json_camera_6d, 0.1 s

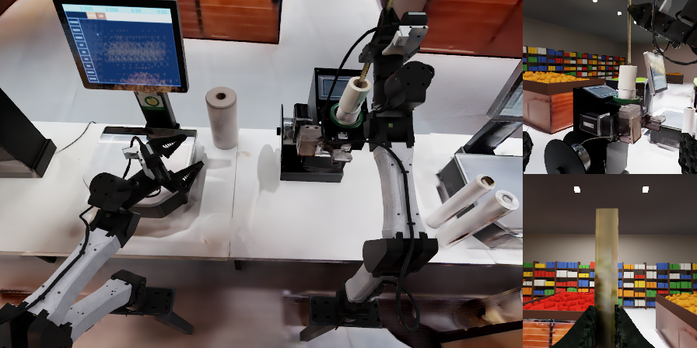R 261 -331 608, 1 -100 6, 100 1 2, 14. L -168 -53 686, 81 -58 6, 54 71 -46, 94. Camera 1000, 3 -55 -83
{"right": {"position": [0.261, -0.331, 0.608], "rotation": [0.023, -0.061, -0.998, 1.000, 0.007, 0.023], "gripper": 0.014}, "left": {"position": [-0.168, -0.053, 0.686], "rotation": [-0.229, -0.402, -0.887, 0.539, 0.706, -0.459], "gripper": 0.094}}

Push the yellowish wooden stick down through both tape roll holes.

{"right": {"position": [0.262, -0.326, 0.612], "rotation": [0.022, -0.039, -0.999, 1.000, 0.006, 0.022], "gripper": 0.000}, "left": {"position": [-0.168, -0.053, 0.686], "rotation": [-0.229, -0.402, -0.887, 0.540, 0.706, -0.459], "gripper": 0.094}}
